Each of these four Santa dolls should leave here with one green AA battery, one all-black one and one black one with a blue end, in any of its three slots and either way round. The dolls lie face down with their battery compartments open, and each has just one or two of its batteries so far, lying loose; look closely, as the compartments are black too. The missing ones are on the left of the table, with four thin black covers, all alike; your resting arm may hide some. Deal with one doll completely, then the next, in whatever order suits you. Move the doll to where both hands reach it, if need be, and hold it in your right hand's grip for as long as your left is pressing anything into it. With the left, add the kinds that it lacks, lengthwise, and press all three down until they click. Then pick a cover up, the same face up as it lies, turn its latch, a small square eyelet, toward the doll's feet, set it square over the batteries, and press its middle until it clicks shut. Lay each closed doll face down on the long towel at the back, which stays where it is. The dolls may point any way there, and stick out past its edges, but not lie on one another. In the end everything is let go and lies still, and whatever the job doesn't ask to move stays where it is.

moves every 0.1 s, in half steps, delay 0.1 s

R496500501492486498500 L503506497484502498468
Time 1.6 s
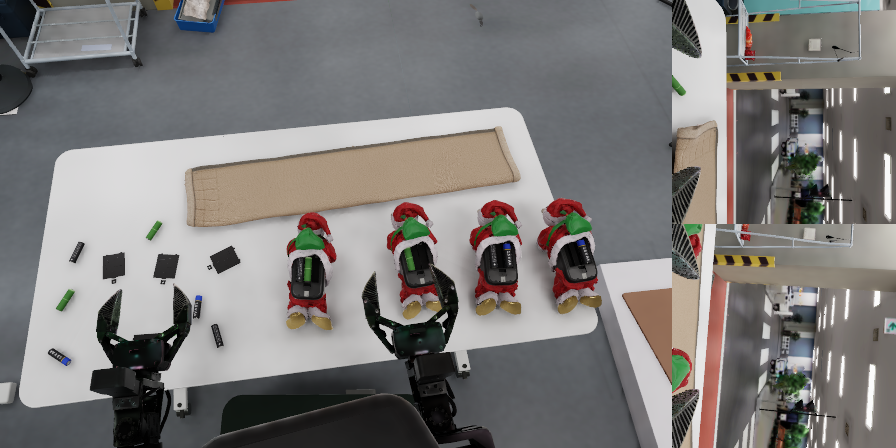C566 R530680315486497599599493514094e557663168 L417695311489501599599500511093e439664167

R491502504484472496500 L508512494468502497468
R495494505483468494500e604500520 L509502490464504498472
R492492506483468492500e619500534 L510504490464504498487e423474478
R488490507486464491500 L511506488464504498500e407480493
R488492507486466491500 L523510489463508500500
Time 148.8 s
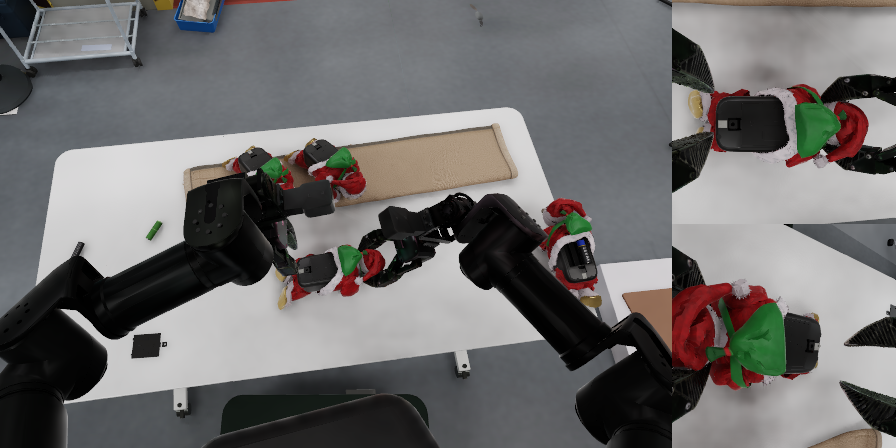C566 R515718319437577487479500598048e595649253 L481703321525597496511493401038e413643267

R500466500 L431500507
R501450504 L431502505502490499500
R503432513 L429502506502482499500e453492473
R505428515 L433504505500480500500e458492476
R504424517504504501490 L430502509502480500500
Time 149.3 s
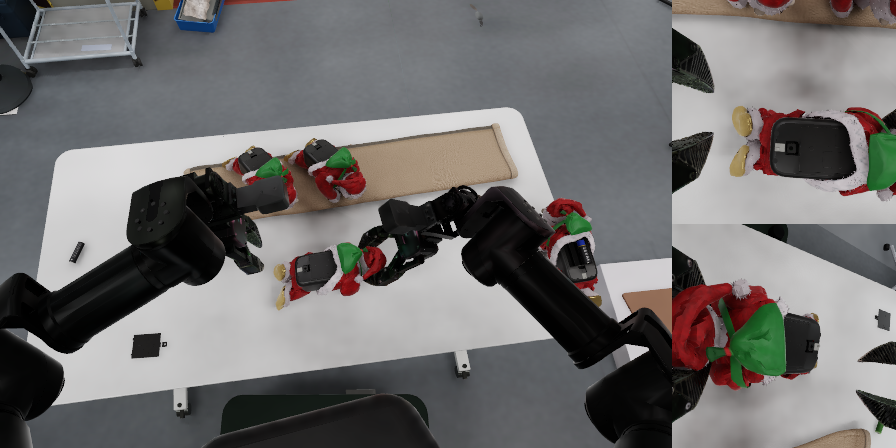C566 R515710318437577485479502598048e597647254 L465703322526597499519494402038e402642261

R507420516504506501490 L431504507502478499500
R507418516503504503490 L431506505500478500500
R510420519503504503490 L431506507500478500500
R512420521504506501490 L428508508502478499500
R512420521504508501490 L429508506502478500500
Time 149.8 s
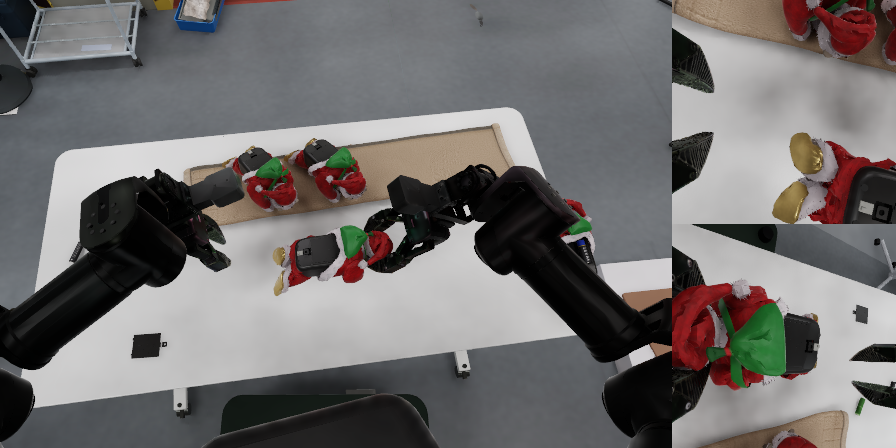C566 R516694320437576488483502598048e601642255 L447704324526597505537495407038e394641254

R517422524504510501490 L431508505500480500500
R522424528504512501490 L431508507500478500500
R524426530504514501490 L428510508502478500500
R533444534503518503490 L429510506502478500500
R542460540503524503490e513496489 L425510505500478500500
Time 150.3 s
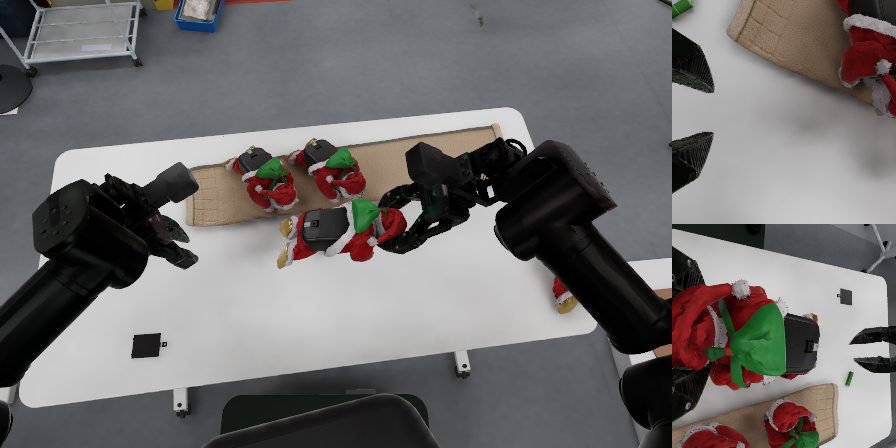C566 R521677325435576496495501600048e604637255 L428706326524597511555497416038e389642247

R546472541504526501490e511500486 L429510506500478500500
R544480539504524501490 L429512506502478500500
R549486538504526501490 L429512506500478500500
R549488536501526502490 L429512506500478500500
R545488537501524502490 L428512508502478500500
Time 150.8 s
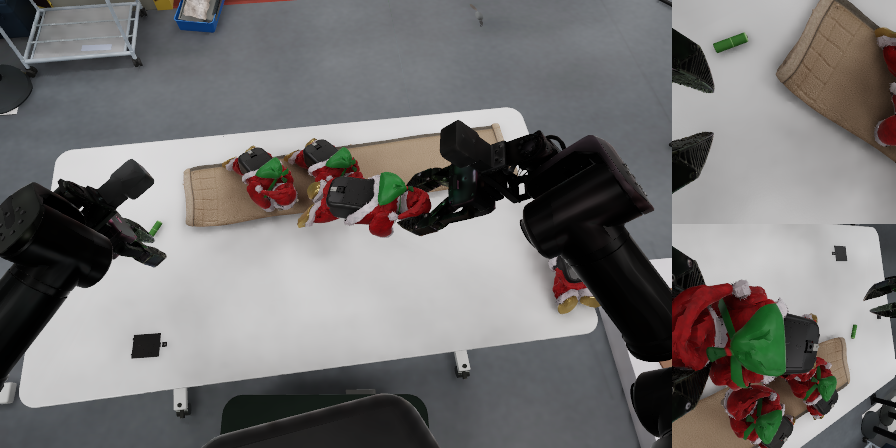C566 R532676334436576511518501598048e607637253 L410708328521596516570497428038e386642242

R546488541504526501490 L427512506502478500500
R544488539504526501490 L429512504500480500500
R540486540501524502490 L429512506500478500500
R535486543501526502490 L427514506502478500500
R533486545504526501490 L431514507502478500500
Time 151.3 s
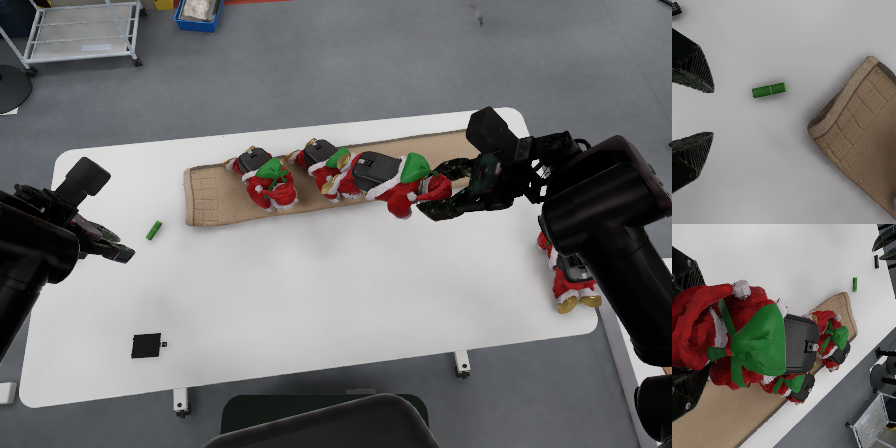C566 R542676344440576526540501592048e607638252 L392710330517596521582499442038e385642240

R526486547504524501490 L433516505500478500500
R521486552501526502490 L433516507500478500500
R520484554503524503490 L432514509502480500500
R511490560506524501490 L432514509502480499500
R506502565504526501490 L431516507500478498500
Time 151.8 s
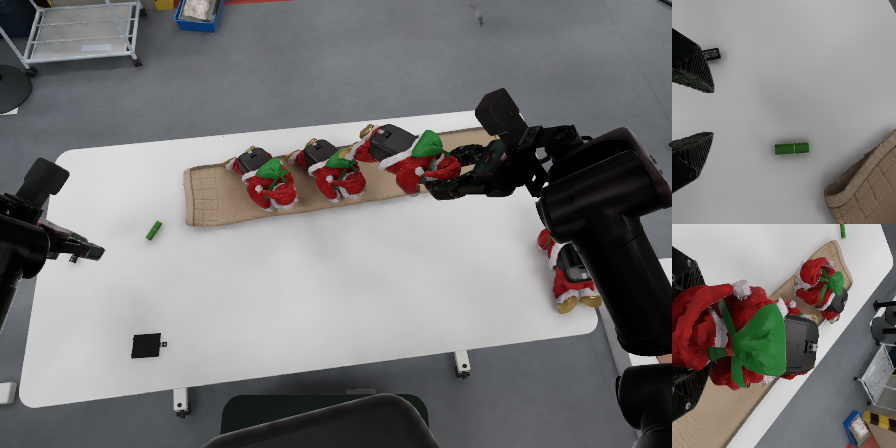C566 R547677355447575539560500580048e602640255 L375714331512596524591499458038e385642241

R497504559501522502490 L435516507500478500500
R498520553503518503490 L442516509502478500500
R495538548503516503490 L449520509502476500500
R493544537501514502490 L455520506502478500500
R493548529502510500490 L478510505500490500500
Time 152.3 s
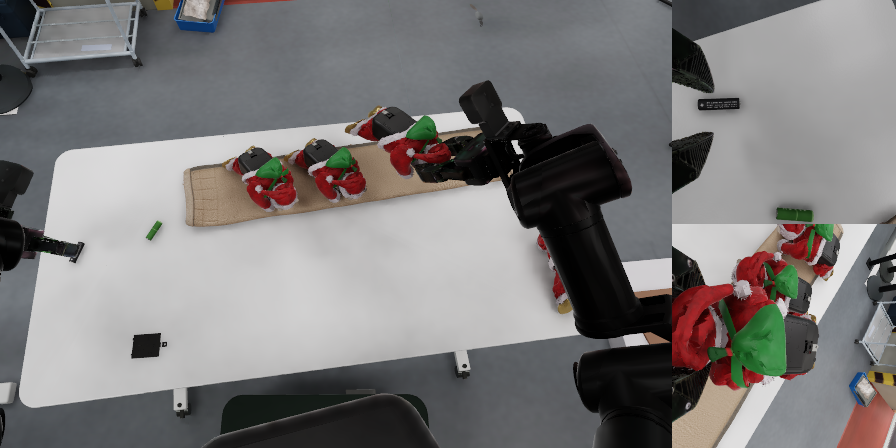C566 R545685366453575547571500571048e593645259 L361718332507596527597500475038e387642244

R495552530504508501490 L495502503
R497552524501508502490
R500550518501506502490
R502542517
R506538512
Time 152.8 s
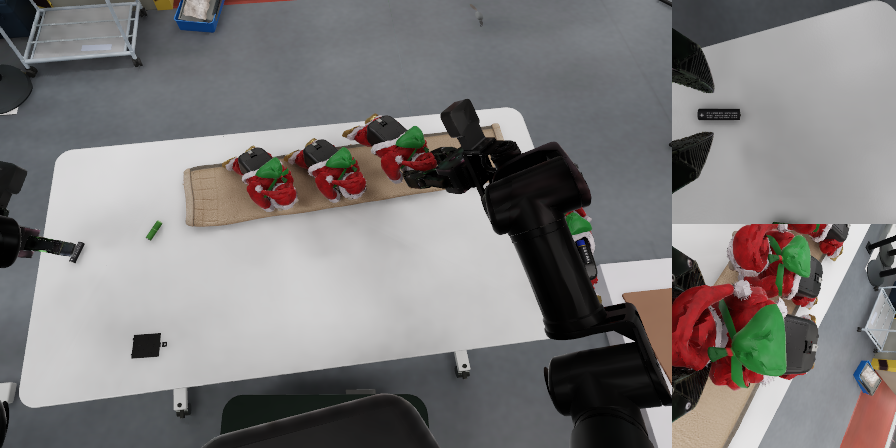C566 R543700371455574550575500567048e586650259 L359719333506596527598500478038e388642246

R504528511502504500490
R504510509
R502504509
R506504512
R506508510
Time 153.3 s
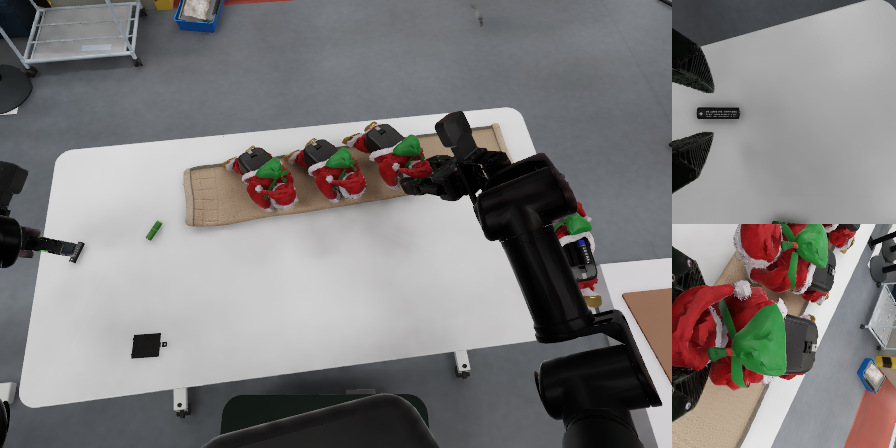C566 R543708371456574550576500566048e584652258 L359719333506596527598500478038e388642246

R506506508
R504504509
R504504509
R504504509
R504502507
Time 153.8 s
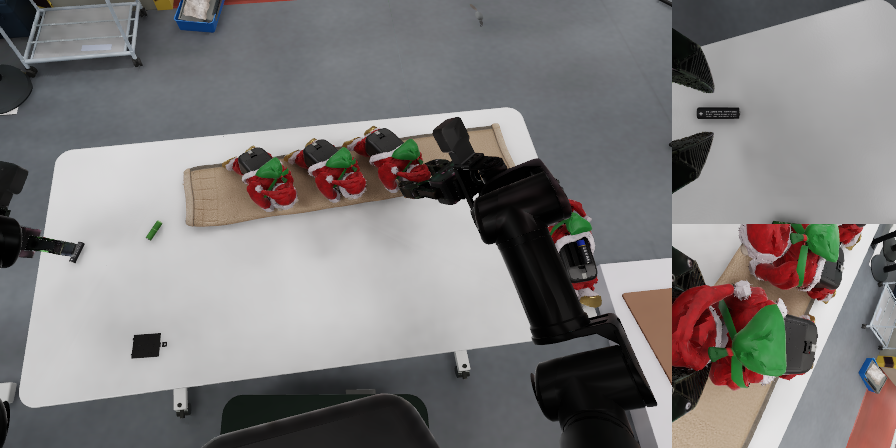C566 R543712372456574550576501565048e583653258 L359719333506596527598500478038e388642246

R504496507
R504490509
R504488509
R504486509
R504486509
R504488509
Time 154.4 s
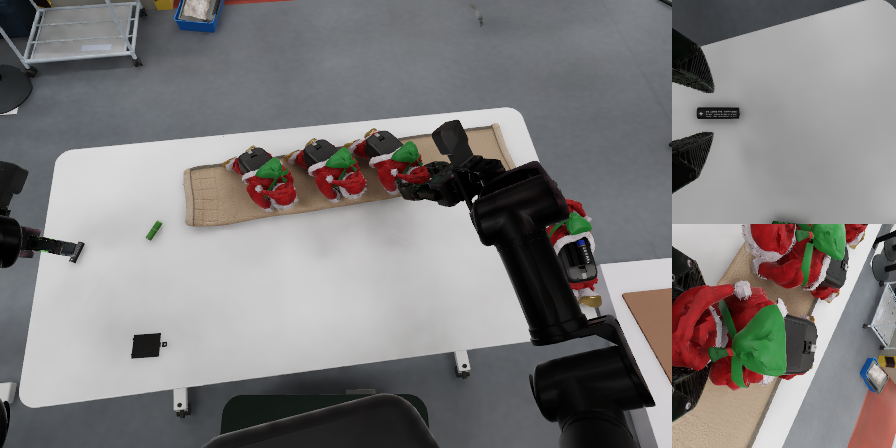C566 R543713372456574550576501565048e583653258 L359719333506596527598500478038e388642246

R503492505
R503496503
hold
hold
hold
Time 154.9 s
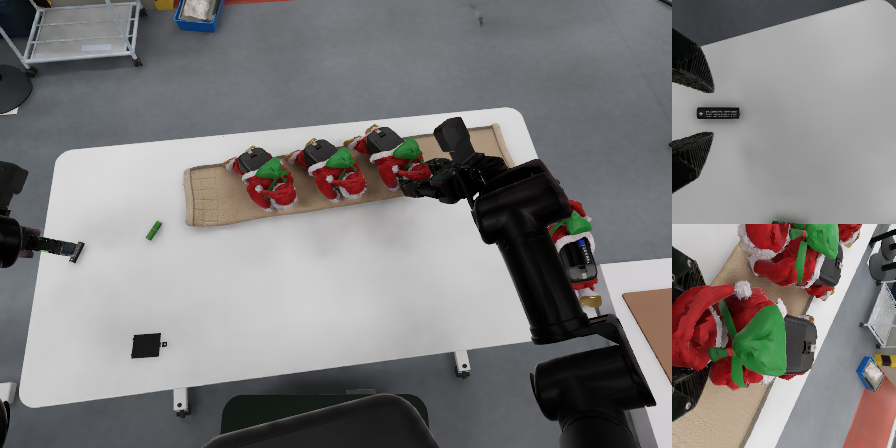C566 R543711372456574551576500565048e583653258 L359719333506596527598500478038e388642246

hold
R500508498
R500518498
R501522496
R499520496
R497514497
R497514497
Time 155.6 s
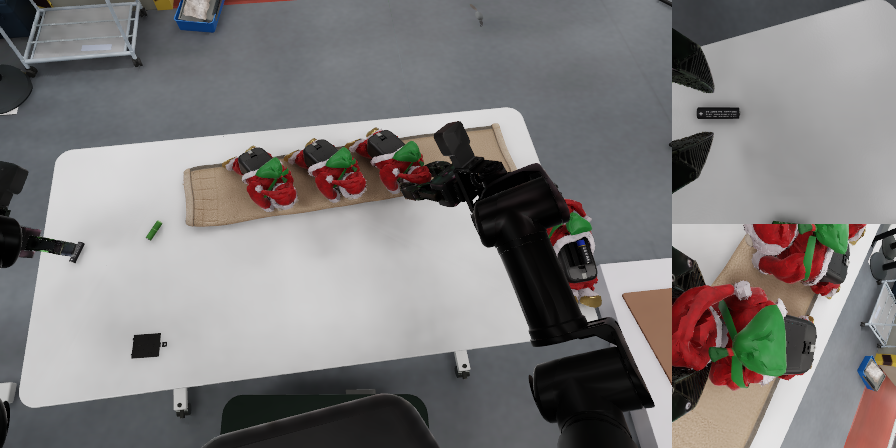C566 R544714372456574551576500565048e583654258 L359719333506596527598500478038e388642246

R497510497500500500527
R497506497500500500527
R497506497498500500524
R499504498498500500511
R499504496
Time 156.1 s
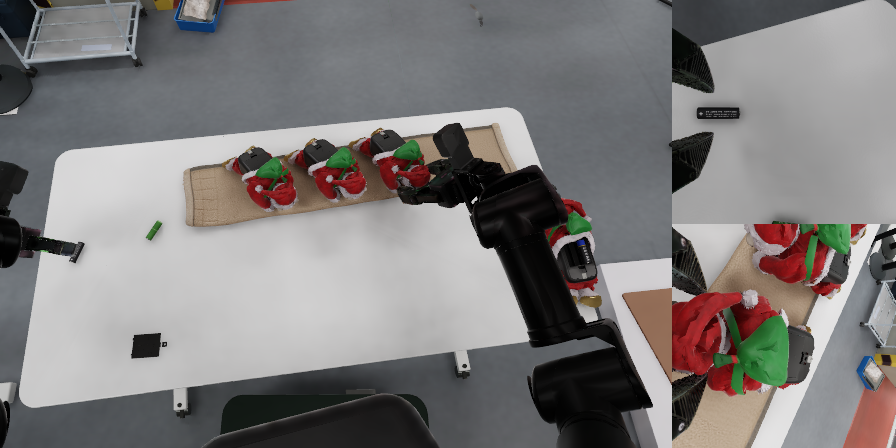C566 R544715373456573552576500565072e582654258 L359719333506596527598500478038e388642246

R499506496
R499504498
R499504498
hold
hold
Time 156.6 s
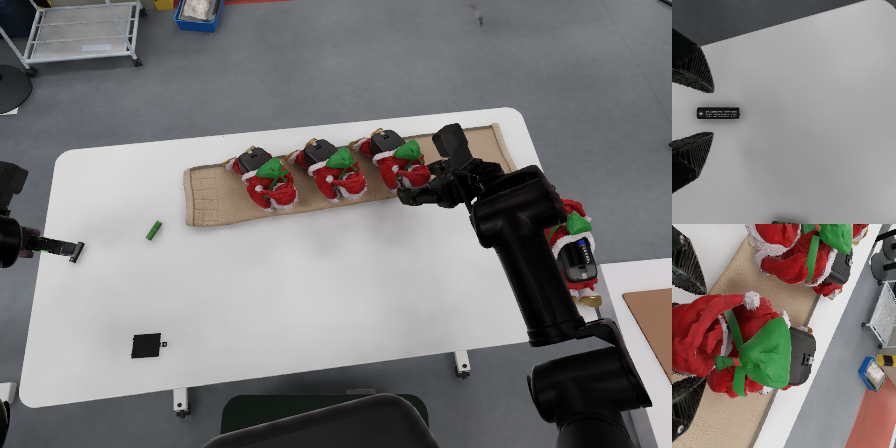C566 R544715372456574551576500565073e583654257 L359719333506596527598500478038e388642246

R509488490
R517474481
R529452472
R535440463
R529454472496486493521
R519474482487474487521
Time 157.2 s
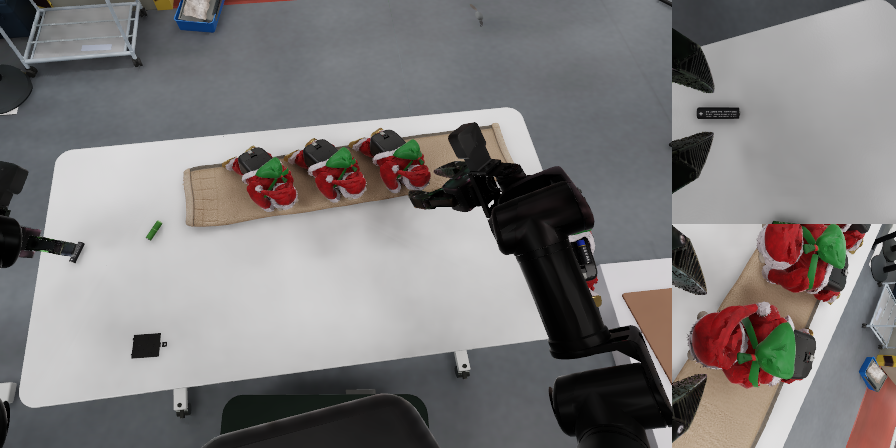C566 R549706364455576547573501568077e590651255 L359719333506596527598500478038e388642246

R519478490484470480517
R527476492487470478507
R535476492487470478500
R542478489487470478500
R545478490489470477500
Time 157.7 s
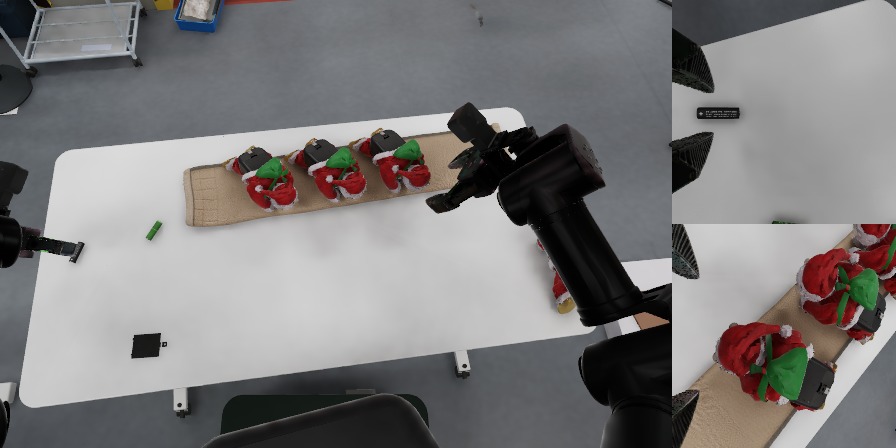C566 R554702360458587525554502584094e594639263 L359719333506596527598500478038e388642246

R548480488491468477500
R550482487491468477500
R554482488491470477500
R552484487493468478500
R552486487495468478500
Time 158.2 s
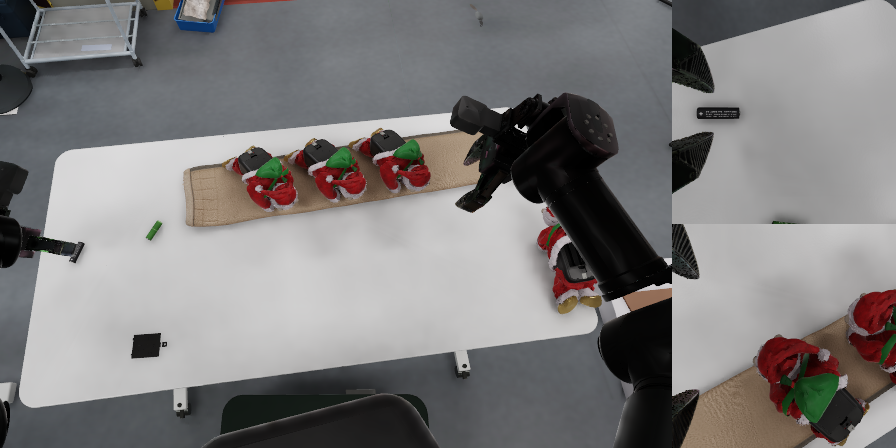C566 R565698356471596505527503596094e595628269 L359719333506596527598500478038e388642246

R552488487497468479500
R552488489499466479500
R554490490498466481500
R554492488498466481500
R554492488500466482500
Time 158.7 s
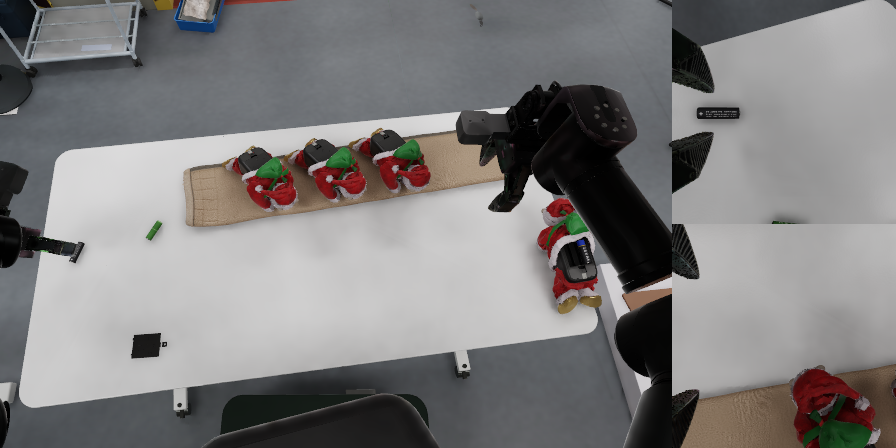C566 R579695352491600496493503600094e597622270 L359719333506596527598500478038e388642246

R552492489502466482500
R554494490502464484500
R552494487501464486500
R554496488503464488500
R554496490505464489500
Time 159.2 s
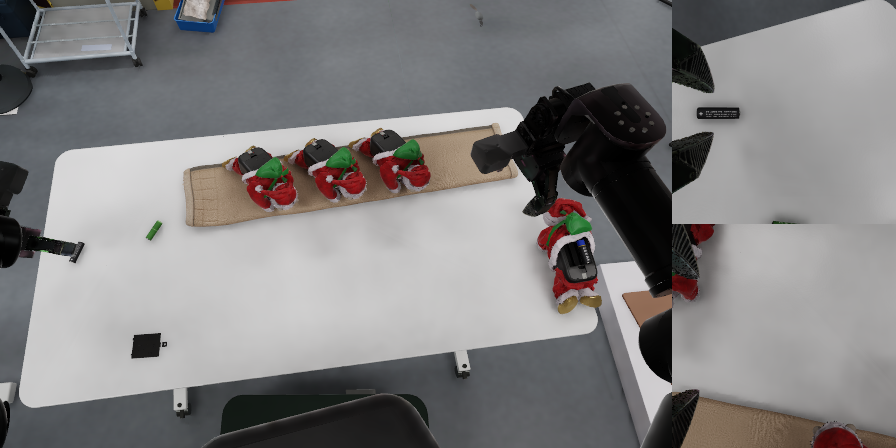C566 R590694349505600497464505593094e601619268 L359719333506596527598500478038e388642246

R554498490504462491500
R551498491504462493500e516476491
R553500492501464494500e512478494
R554500490501462494500
R553502492501462494500
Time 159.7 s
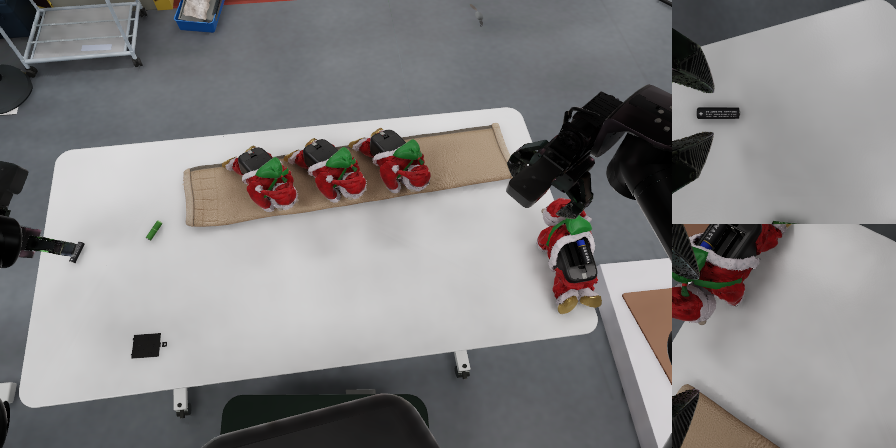C566 R604694347512599504431506572094e605615266 L359719333506596527598500478038e388642246

R554502490501462496500
R551504491500464498500
R547506492500466500500
R528504496500480500500
R521502497498482500500
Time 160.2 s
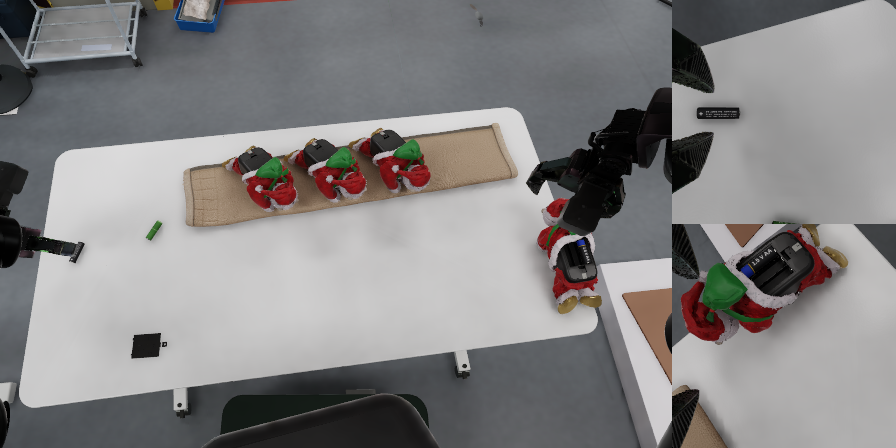C566 R615696345512599508413507549094e601610270 L359719333506596527598500478038e388642246

R521506499498476500500
R521502499498480500500
R517500498499488498500
R513502497499488498500
R511508498500484500500
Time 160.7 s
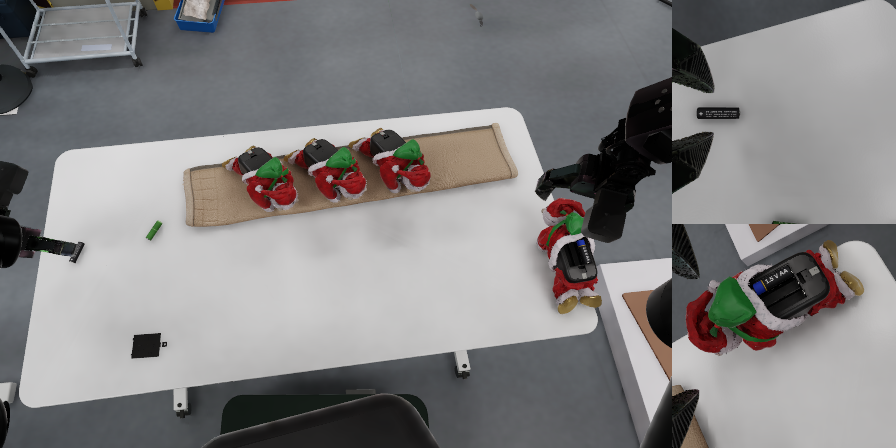C566 R619697344511599509406508534094e596607274 L359719333506596527598500478038e388642246

R509508498498482500500
R511508498498482500500
R506506499498486500500
R506502499499494498500
hold
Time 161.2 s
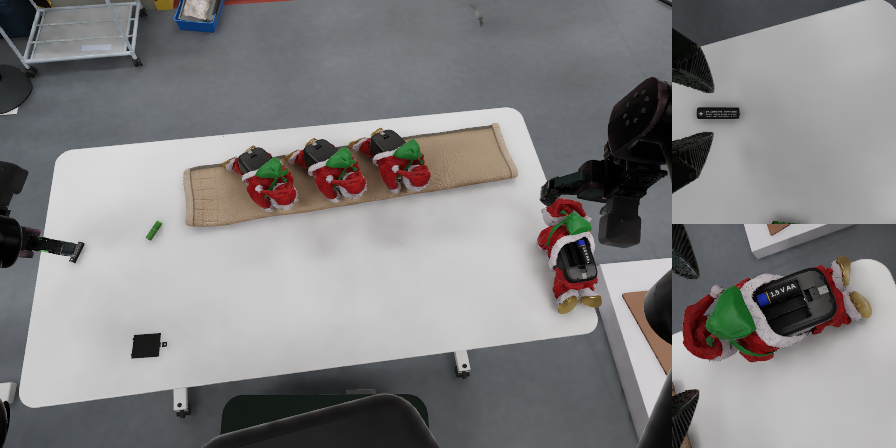C566 R622699344511599509403508521094e594606276 L359719333506596527598500478038e389642246

hold
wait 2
R502514500500486502500 L501518502500500500491
R505528503498474501500 L501538506500498498491
R508540500497468497500 L503542505500498498493
R506546501497468497500 L501534502
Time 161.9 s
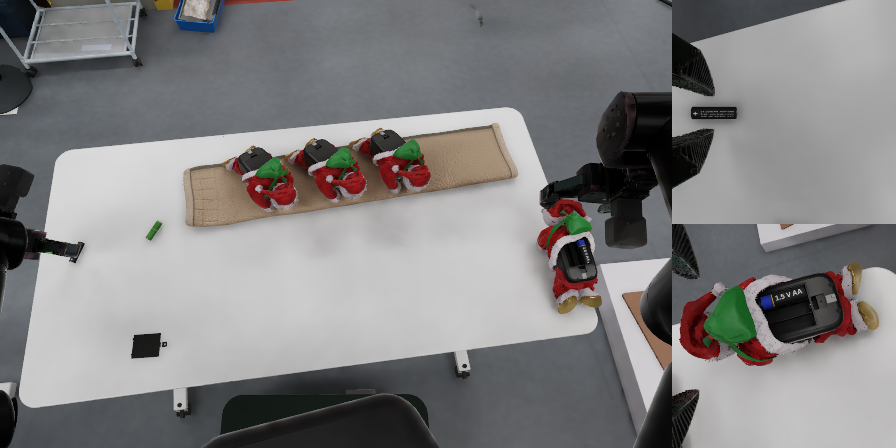C566 R622703346508599511400508506094e592608276 L359725334506596527598500478031e390643247

R507548497494468499500e487524503 L501526502
R507546497495468497500 L500522500
R504540499495470497500 L500514502
R505534495494470499500 L500510502
R503530497496482499500 L501506502500500500469
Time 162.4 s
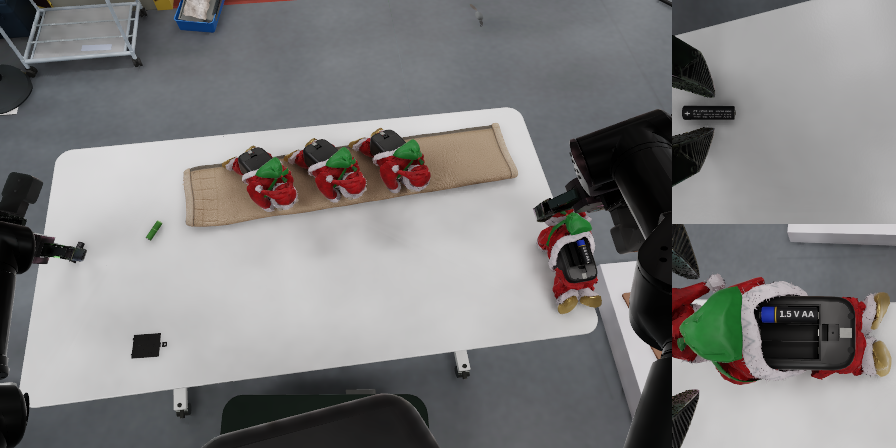C566 R623713346506599510402508481094e590612277 L360730334506596527598500478030e392645249

R505526497 L501502502500500500469
R502522499 L500500502500500500479
R502520499e489516502 L500500500500500500487
R502514499 L500490500500500500487
R496510499e500502498 L500484500500500500487
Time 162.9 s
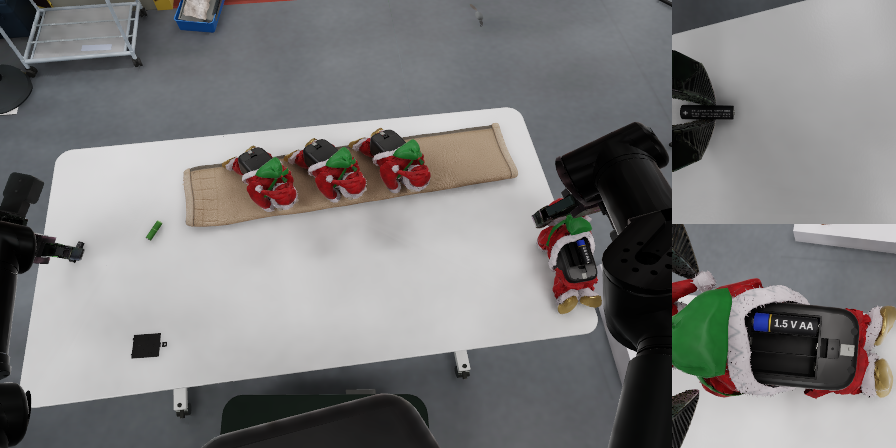C566 R624718346507599509403508476094e586618278 L360730334506596527598500478013e392644249

R498506500e507496497 L498482500
R498506500e507496497 L499484498
R496506499e504496499 L499484498
R490508500e506492499 L497484497
R490506500e509490498 L496490499
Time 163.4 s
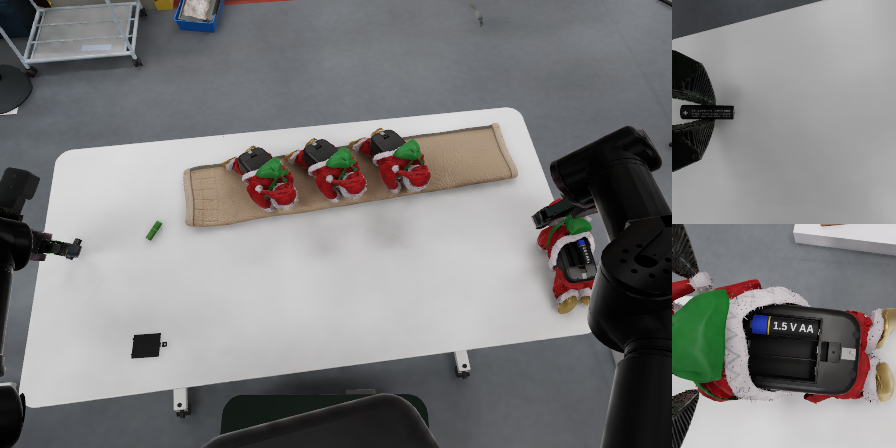C566 R625719347507599509404509475094e585620278 L360726334506596527598500478013e391644248

R494504499500500502460e511486498 L498496500
R492504498501500502460e513484499
R499502498500500500460e513484499
R515494495497498493460e501490502
R508498500499500496460
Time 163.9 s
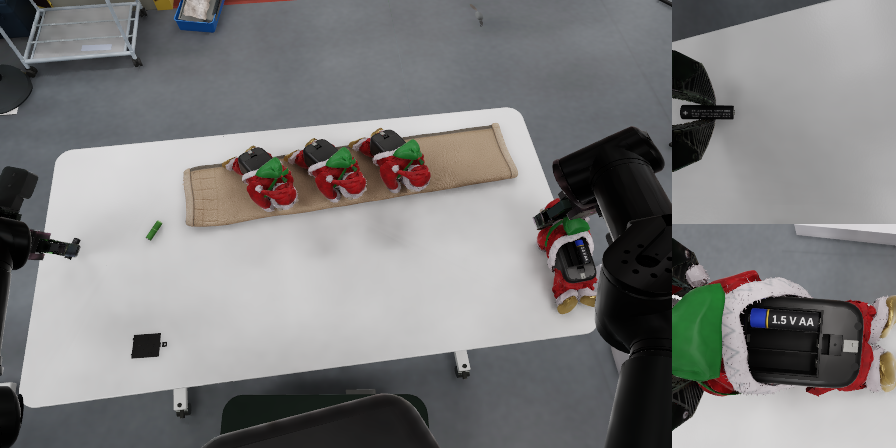C566 R623719346506599509403508476052e586619277 L360725334506596527598500478013e391644248

R506500499500500498460
R506500499500500498460e511490498
R505500497500500498460
R505500497500500498460
R505498497500500500460
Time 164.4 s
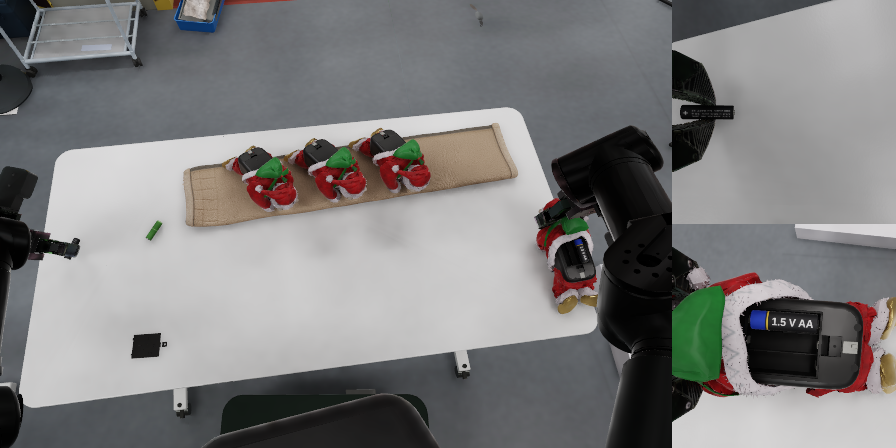C566 R623719347506599509403508476047e586619277 L360725334506596527598500478013e391644248

R505500497e493500504
R505500497e493500503
R505500497
R505500497
R504500499
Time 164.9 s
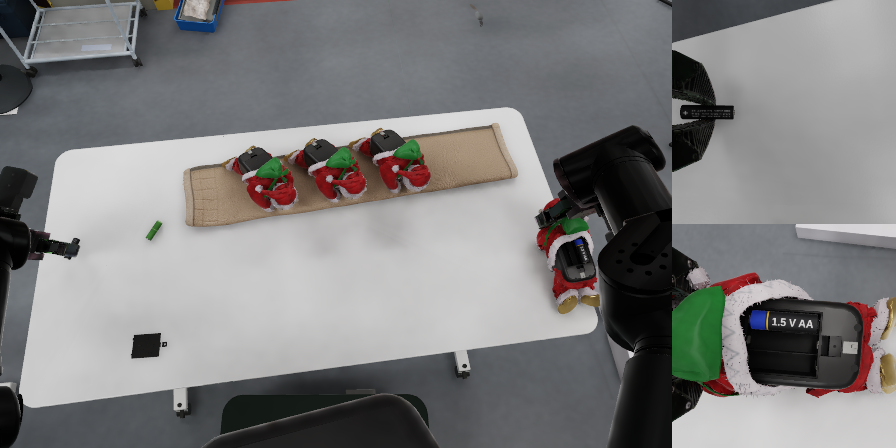C566 R623719347506599510403508475047e586618278 L360725334506596527598500478013e391644248

R504500499
hold
hold
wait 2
R492486498499506498490
R480472497499510498490
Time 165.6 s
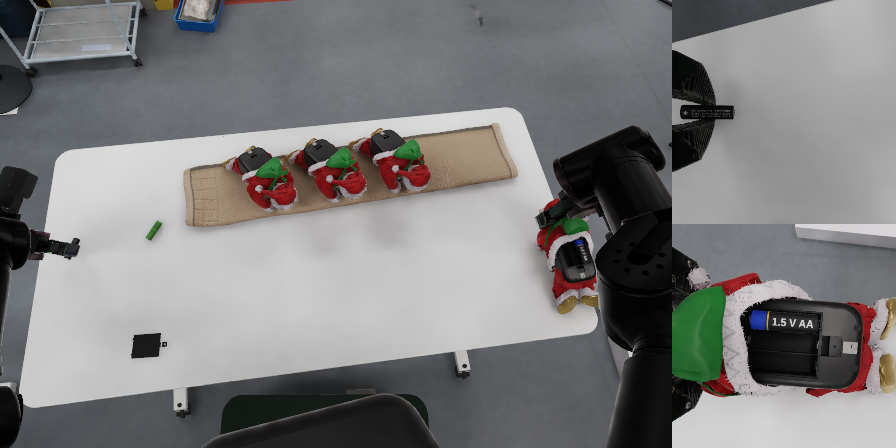C566 R623719346507599509403509476047e586618278 L360725334506596527598500478013e391644248

R451468499500520502490
R426470508503528505490
R433478513503520507490
R434484509503520505490
R430490502503530503490e507496497
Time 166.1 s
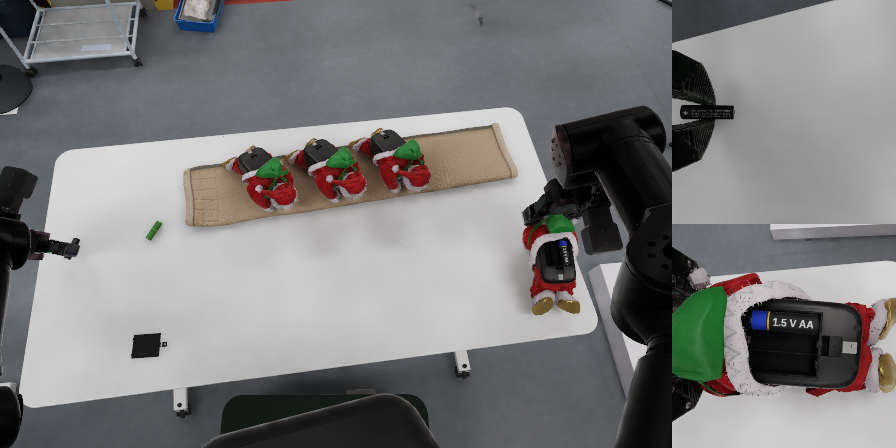C566 R614714344512599505401512497047e588613278 L360725334506596527598500478013e391644248

R433492505503522507490
R438496502503522507490
R429498496501530502490
R434498499503524507490
R431498496503524507490
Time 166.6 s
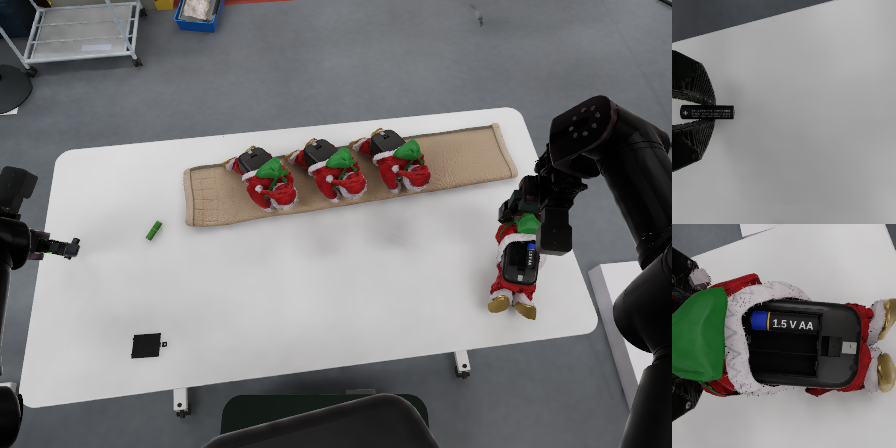C566 R599713342511599503403511520047e592615275 L360725334506596527598500478013e391644248

R426498493501530504490
R434502493501522506490
R433502489501522504490
R429500486501530502490
R431502486501522504490
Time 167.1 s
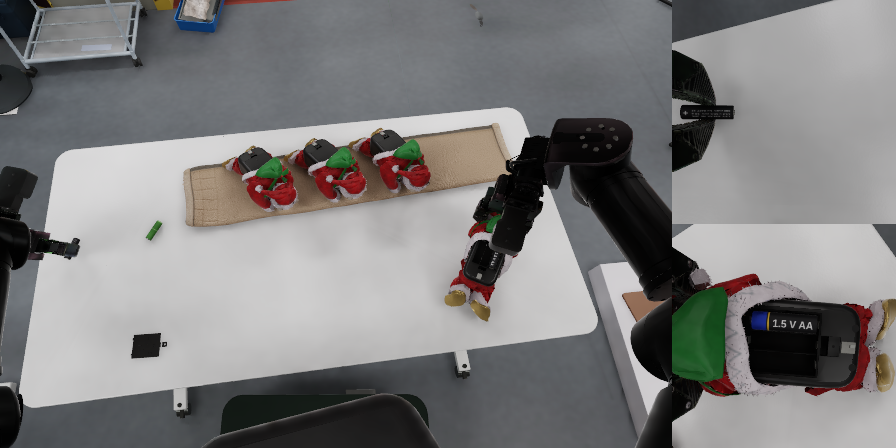C566 R587712340513599502409511541047e599621269 L360725334506596527598500478013e391644248

R430502484499522506490
R426498483499530504490
R430500484499522504490
R431502480499522504490
R427500479499528504490
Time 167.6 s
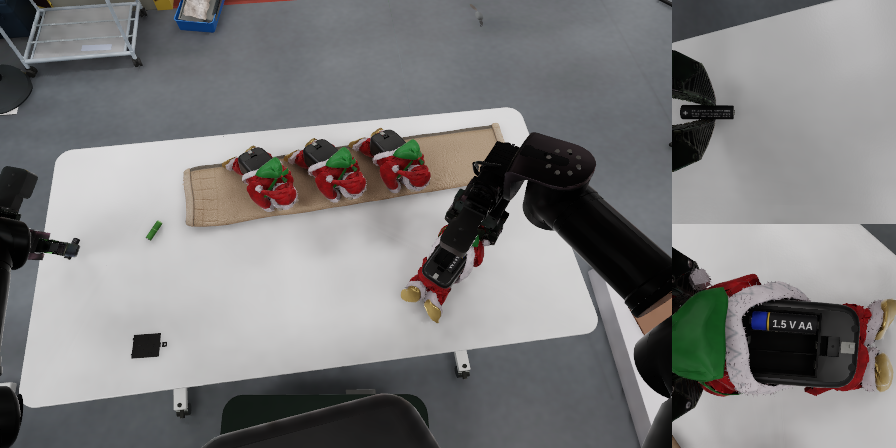C566 R572713337512599500420510560047e601625265 L360725334506596527598500478013e391644248

R427500479499522506490
R427500477499522506490
R424500474499528504490
R424502474499524504490
R424502474497522503490
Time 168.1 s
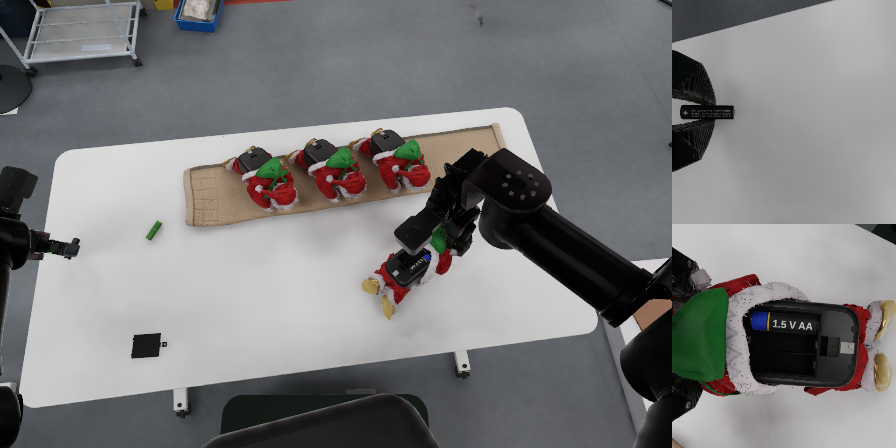C566 R555713331511599498438508578047e598630265 L360725334506596527598500478013e391644248

R426500475497526503490
R421500476499524504490
R426502473499524504490
R423504470497526503490
R425504470498522501490e457504525
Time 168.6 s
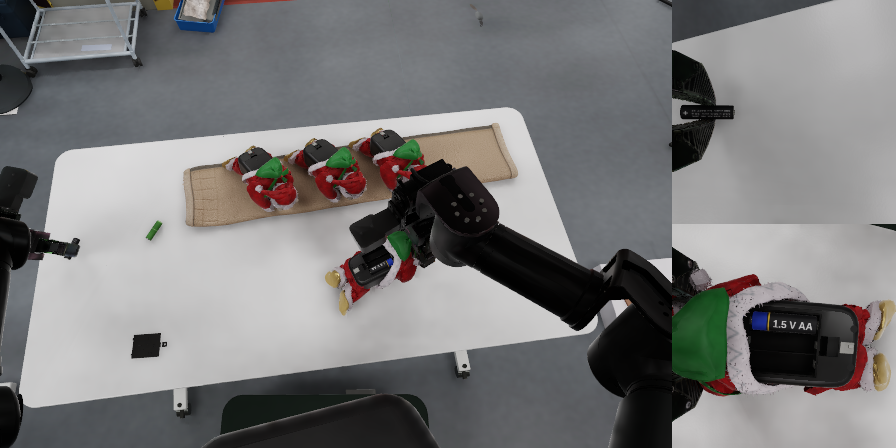C566 R539713326509600495458508591047e591635268 L360725334506596527598500478013e390643247

R424508472498522501490e453500526 L511480496502512499490
R428508473498524501490 L522460495502522499490
R449506480498516501490 L513472495502518500490
R463510481498510501490 L532478493502516500490
R467512484498512500490e472492516 L554476488500518498490
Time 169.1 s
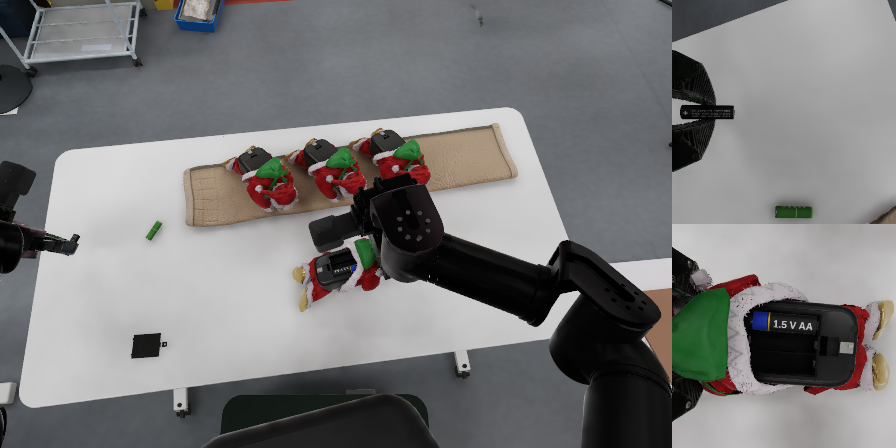C566 R526714322507600494474507596047e581637272 L364719333511596527594499466013e387642243

R463512483498512500490e469488519 L556472490502520499490
R472508489498508500490 L556476488502520499490
R478510489498508500490 L565480486500520498490
R478514487498508500490 L564482488500520498490
R482516490498506500490 L566484489502520499490
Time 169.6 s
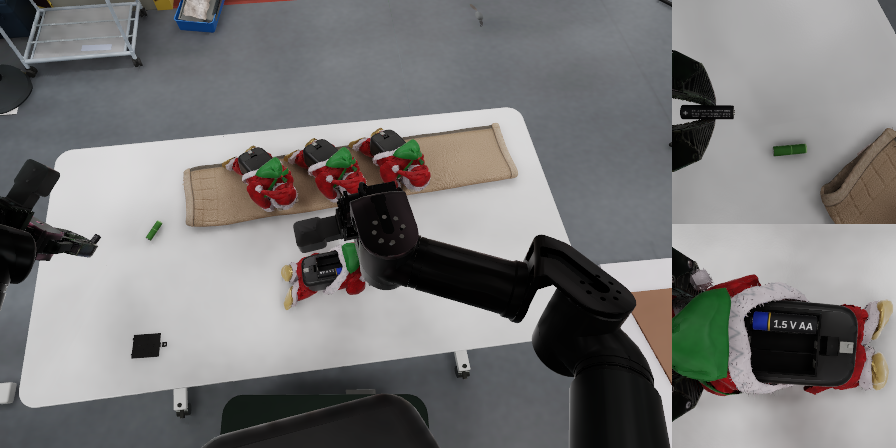C566 R519716320506600493481508598047e576637274 L378712331517595527588498452013e384643238

R488516491e486494507 L567486487502520499490
R489516493498504500490e490490508 L567486487500520498490
R491508494498502500518 L567488487500520498490
R489506493498500500518 L571490486500520498490
R490504491498498501516 L569490485500518498490
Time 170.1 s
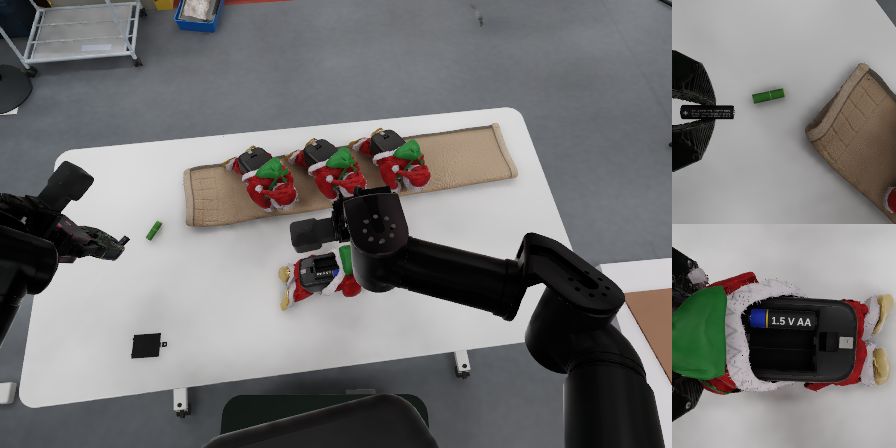C566 R518718319506600493484508598052e574637275 L395708329523594525578498437013e383643235

R496504493498500501508 L567490487500520498490
R496502493 L569492485500520498490
R496502493 L567492487500520498490
R495502495498498510500 L570490490502520499490
R497502495497498520500e539504484 L572492490502520499490
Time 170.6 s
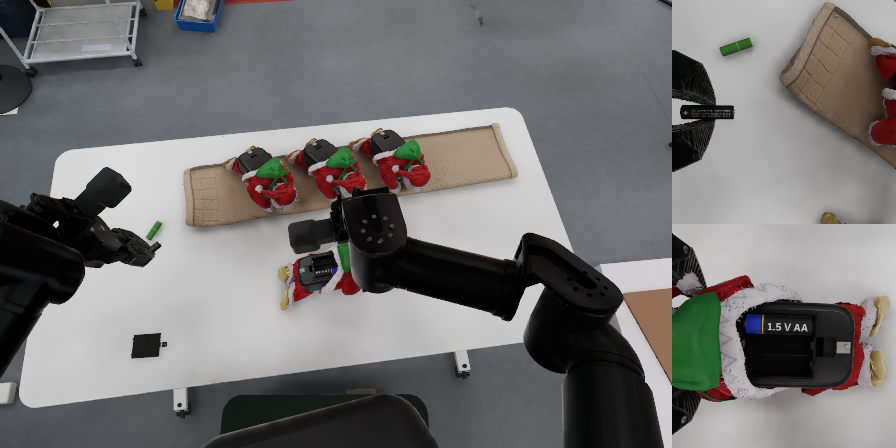C566 R517719319503600493483508598064e575637274 L414705325528594521565497424013e383643235

R497502495497500522500 L572494490501520496490
R499500498497500522500 L572494490501520496490
R499500498498500524500 L574492490500522498490
R499500498498502524500 L573492488500522498490
R499500498497502524500 L572494490501520496490
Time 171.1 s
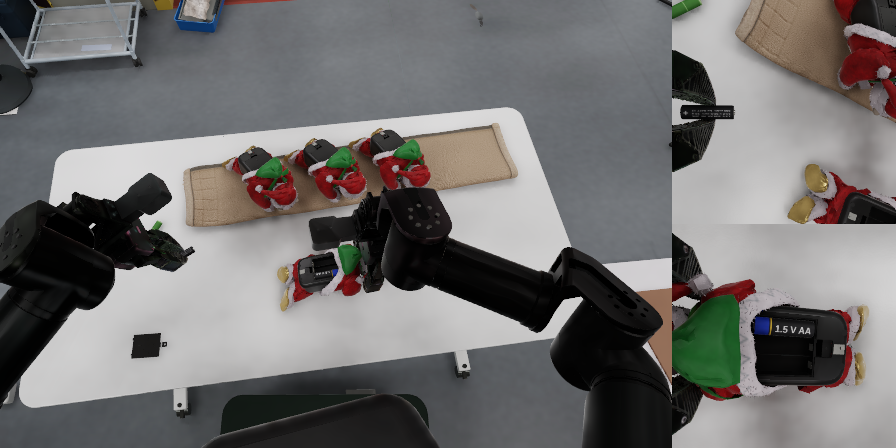C566 R516719318485598491481506598064e584640269 L430704322533593516552496414013e385644238

R500500500497500524500 L575494488501520496490
R500502500499500522500 L572496490500520498490
R500502500499502522500 L572496490500520498490
R500502498497502524500 L576496489501522496490
R502502499497500522500 L572496490501522496490
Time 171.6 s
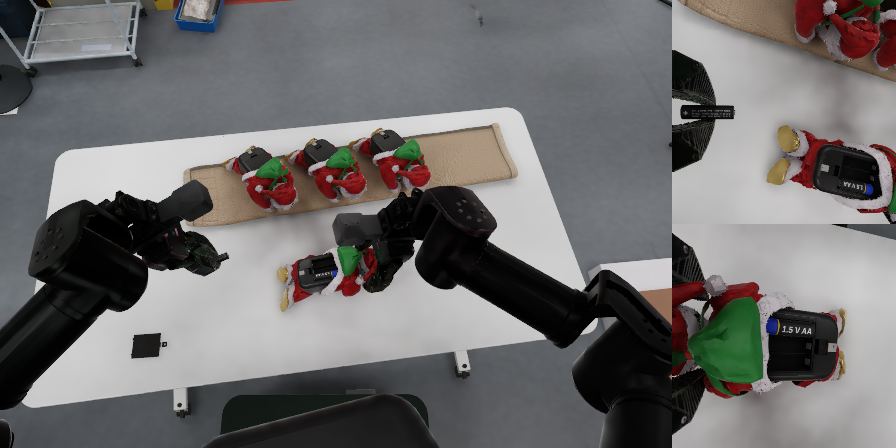C566 R515719318463592489479503598064e592643262 L449702319538592509534495406013e390646243

R502502499497500522500 L572498490500520498490
R502502499497502522500 L568498491500518498490
R502504499498502518500 L562500490501518496490
R504504501497502512500 L543500493500512498490
R502502500497502512500 L534502496500510500490
